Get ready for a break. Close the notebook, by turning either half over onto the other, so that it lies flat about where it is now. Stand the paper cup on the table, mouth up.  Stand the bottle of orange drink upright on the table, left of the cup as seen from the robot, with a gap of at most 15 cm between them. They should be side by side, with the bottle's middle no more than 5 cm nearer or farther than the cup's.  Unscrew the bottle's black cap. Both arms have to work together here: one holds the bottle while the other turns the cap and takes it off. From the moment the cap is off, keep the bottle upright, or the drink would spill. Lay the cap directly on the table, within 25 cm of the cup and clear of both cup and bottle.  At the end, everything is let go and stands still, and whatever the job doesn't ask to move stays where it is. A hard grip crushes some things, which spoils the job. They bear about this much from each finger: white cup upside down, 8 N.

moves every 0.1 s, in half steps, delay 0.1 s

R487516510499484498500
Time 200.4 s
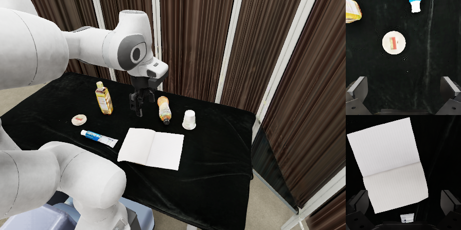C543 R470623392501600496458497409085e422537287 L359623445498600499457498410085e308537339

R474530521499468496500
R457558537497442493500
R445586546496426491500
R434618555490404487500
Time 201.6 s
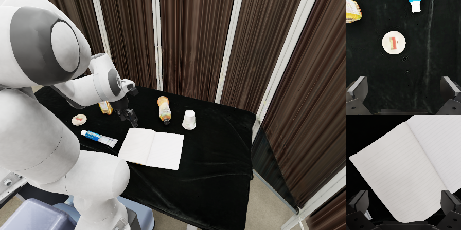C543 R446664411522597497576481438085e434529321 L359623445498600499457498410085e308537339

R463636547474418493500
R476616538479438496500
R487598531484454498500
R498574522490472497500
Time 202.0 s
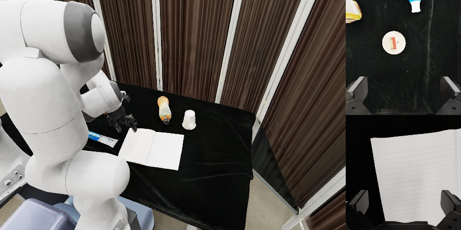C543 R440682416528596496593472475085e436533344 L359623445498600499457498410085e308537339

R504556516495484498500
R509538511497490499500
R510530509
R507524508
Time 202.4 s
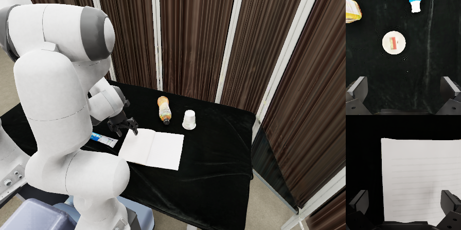C543 R440690417528596494594471484085e438537353 L359623445498600499457498410085e308537339

R507524506
R505524507
R505524507
R504522505
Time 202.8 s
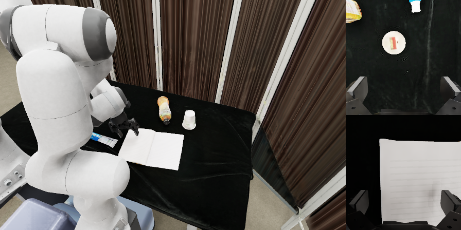C543 R441691417528596495595471485085e438538355 L359623445498600499457498410085e308537339

R502522506
R502520506
R502518506
R500516506
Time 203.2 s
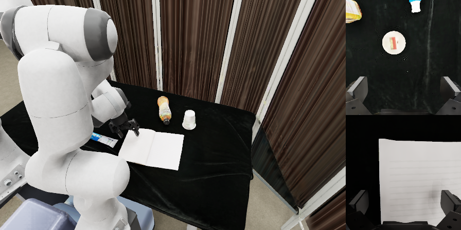C543 R442692417528596494595471486085e439538356 L359623445498600499457498410085e308537339

R500514506
R500514506
R500514504
R500512504
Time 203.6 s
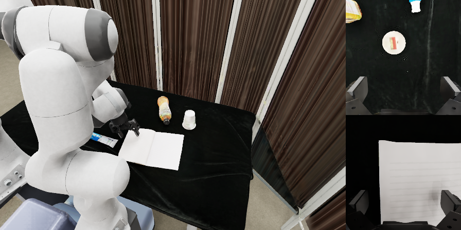C543 R442693418529596495595471485085e439539357 L359623445498600499457498410085e308537339

R499506503
hold
hold
hold
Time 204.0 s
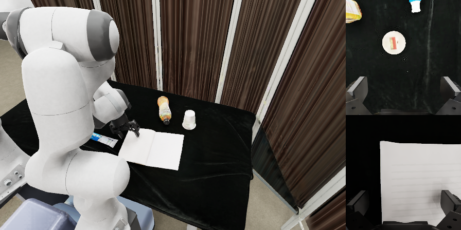C543 R442694418529596495595471486085e439540358 L359623445498600499457498410085e308537339

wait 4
R504498500
R508498499
R514498498
R520498496
R526500494
R527500493
R530500490
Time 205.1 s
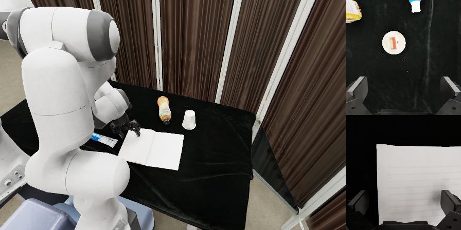C543 R443694418529596496595471485085e439540358 L359623445498600499457498410085e308537339

R530500488
R532496487
R533494485
R535484484499500496500
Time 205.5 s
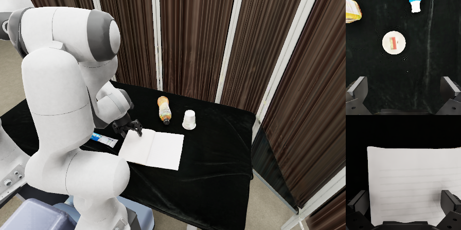C543 R445694419529596496594471485085e439539358 L359623445498600499457498410085e308537339

R535476484496498491500
R536462483497498486500
R536452481494500481500
R537436481494500474500
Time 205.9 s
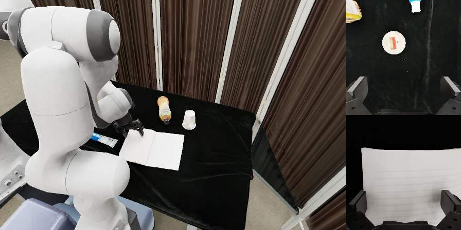C543 R448693418532595495594468485085e439539357 L359623445498600499457498410085e308537339

R532422483495500472500
R530412484494500470500
R529408482497500471500
R537404479497500475500
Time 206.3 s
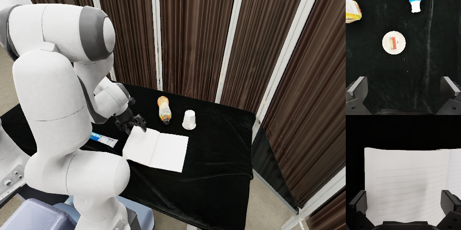C543 R453685418543590493589456486085e438536352 L359623445498600499457498410085e308537339

R546406475496500480500
R561412469498498494492 L521504504502504499500
R570418465497498510492 L542510507503508501500
R582436456500498532471 L576518512504516500500
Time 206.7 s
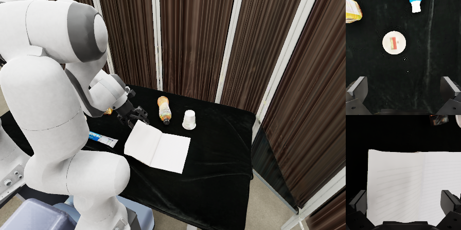C543 R459674420551586494585449485081e437533344 L359623445498600500456499410085e308537339

R587450448501500551478 L604528516504522500500
R582468447506498564470 L634542523503528501500
R576478448511498569485 L656550530503530503500
R569490453513498570491 L671558535501532504500
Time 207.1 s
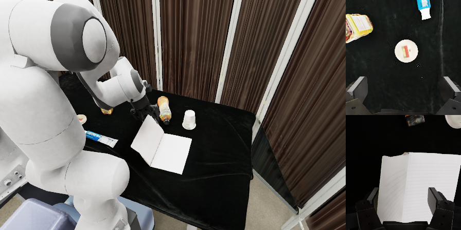C543 R475667417525597495595474484047e441531334 L374626447498600507444505417085e312534347

R563498458514498572500 L678564536501534504500
R566510465514496572500 L679568538502534506500
R569518474516496571500 L675568539502534506500
R569540483512496566500 L672570543506534509500
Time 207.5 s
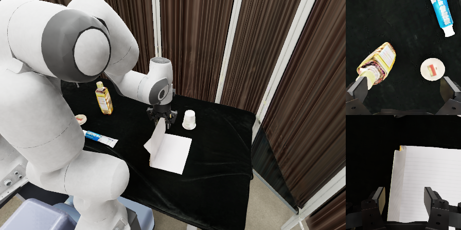C543 R485667411494600501598506483047e445531332 L396632450498599510431506427085e321530361

R566562493509496561500 L671568543507534508500
R539582501506496543500 L672570543507534508500
R513596510505496528500 L672572541507534508500
R485590517503496518500 L672574541507534508500
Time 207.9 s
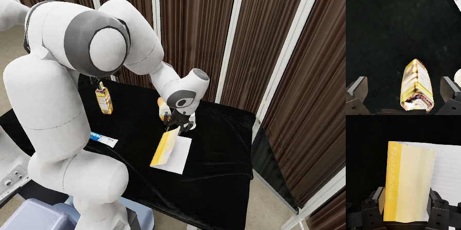C543 R498676407469595505593532483047e452535344 L423642455497599516417507444085e338532381

R467576520503496514500 L674576540507532508500
R470558521506496510500 L674580542507532508500
R477546518510498509500 L676582541507532508500
R503528512512498508500 L674586542508534510500
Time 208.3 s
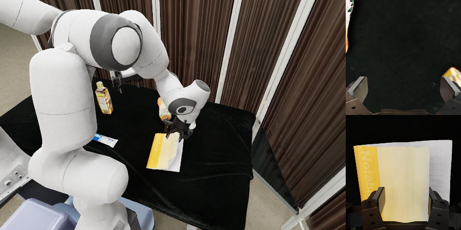C543 R495686408466594501593534483047e455540355 L444650459497598521409506458085e351538394

R526518507512500508500 L670588542509532511500
R547508505511500506500 L656590541510530513500
R559504502512500508500 L646590541508530514500
R558496500510500509500 L619584538507526512500
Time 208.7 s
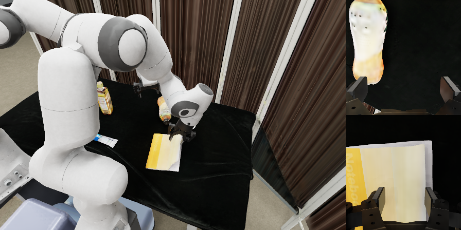C543 R501689407467594502593533483047e458543358 L467661462498597525404505474085e367552406

R556490499511498511500 L599576538507522512500
R541478501508496510500 L567562533506516509500
R529466501508496510500 L544550528506512509500
R509470501506494509500 L523530521505508507500
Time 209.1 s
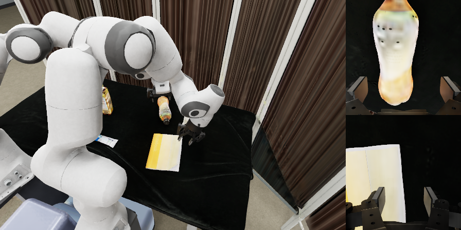C543 R512688407467594504593534482047e462545359 L482673466497596527401502483085e379566410

R496478500506494509500 L511514517504506505500
R487484499506494509500 L505504513504504505500
R482488499506494509500 L502502510504504505500
R481488497506494509500 L501502508504504505500
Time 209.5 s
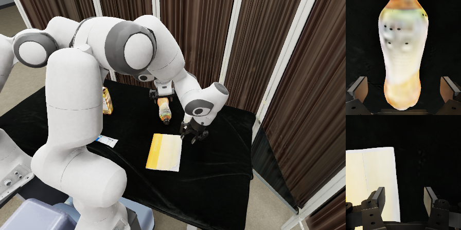C543 R514686407467594504593533483047e462545358 L483674467497596527401502484085e381569411

R482488499506494509500 L499504507504504505500
R487488499506496509500 L500506506504504505500
R490488502505498507500 L501506504
R493488503506500504500 L503506503
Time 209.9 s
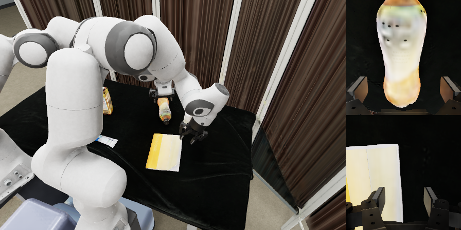C543 R512686406464593504592536485047e462544358 L482674467496596529401500486085e381570411

R493490505 L503504501
R493494505
R493498503
R494502500
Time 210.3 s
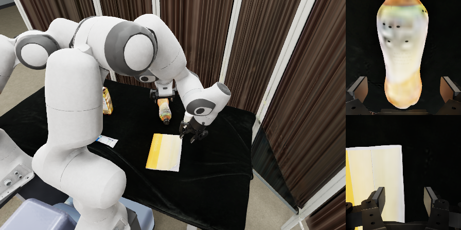C543 R512684407463593506592538486047e463544357 L483675467496596529401500486085e382571411

R495504498
R495504498
R497504497
hold
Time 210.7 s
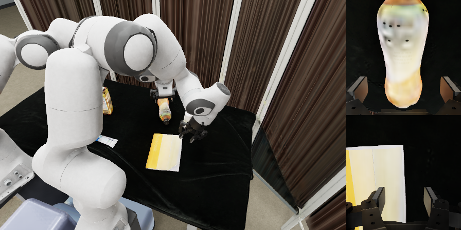C543 R511684407462593505591538486047e463544357 L483675468496596529401500486085e382571411

hold
hold
hold
hold
